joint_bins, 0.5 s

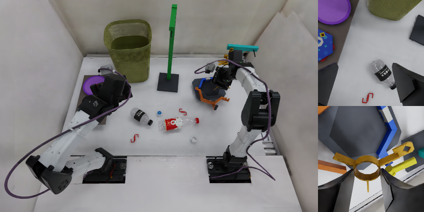R joints -3 104 85 -45 -14 -68, 430 -316 117, 42 21 -88, 86 -41 31, 44. L joints -33 58 65 -48 -37 -36, 271 236 263, 83 18 -53, 29 -95 12, 90. Camera -190 44 943, 50 -1 -87, -1 -100 0

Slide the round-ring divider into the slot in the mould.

136 160 171 89 130 131 0 128 128 128 128 128 128 255
